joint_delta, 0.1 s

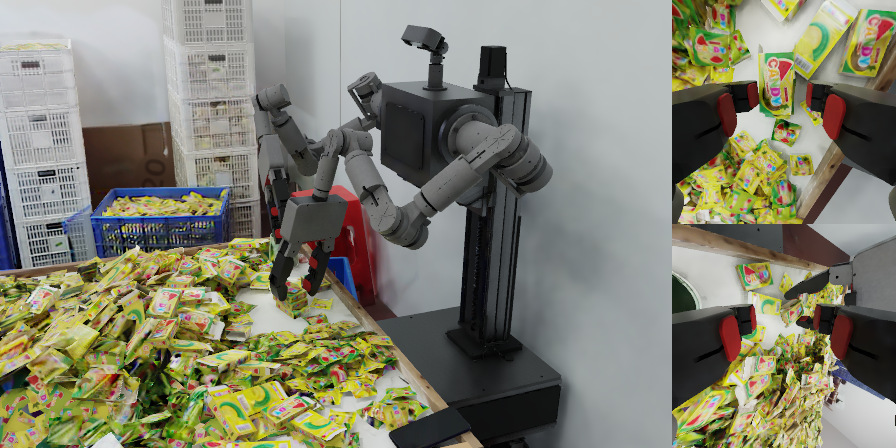R joints 146 -68 -91 -95 -96 -125 54, 396 -159 168, 3 69 -72, 5 72 69, 106. L joints -132 -111 161 -90 -26 109 -13, 415 14 52, 20 -14 -97, -94 -30 -15, 85. Camera 903 1675 883, -32 -88 -34, -94 34 0

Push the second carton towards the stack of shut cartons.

R501500500504498504495499 L499501498502500499503521
